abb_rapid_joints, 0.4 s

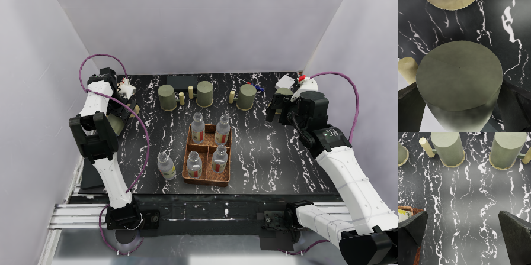R joints 12 63 60 -26 8 12, 343 -249 258, 89 3 -46, -2 -100 -9, 90. L joints 12 125 111 -63 -3 35, 430 429 82, 20 8 -98, -37 -92 -15, 79. Camera -98 44 853, 50 1 -86, 1 -100 -1
T_ROB_R: MoveAbsJ [12.4,62.7,60.4,-25.9,8.4,11.6], vmax, fine, tool0;
T_ROB_R: g_MoveTo 90.3;
T_ROB_L: MoveAbsJ [11.7,124.5,110.8,-63.5,-2.8,35.3], vmax, fine, tool0;
T_ROB_L: g_MoveTo 79.4;

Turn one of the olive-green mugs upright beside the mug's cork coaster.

T_ROB_L: MoveAbsJ [11.6,131.4,114.0,-72.3,-2.8,42.4], vmax, fine, tool0;
T_ROB_L: g_MoveTo 37.9;
